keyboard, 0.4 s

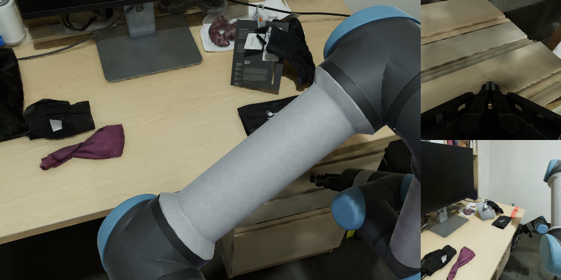R 263 1011 698, -48 66 58, -87 -43 -23, 1. Camera 851, 0 78 63, 100 0 0

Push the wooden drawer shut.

> a1 w4 x1
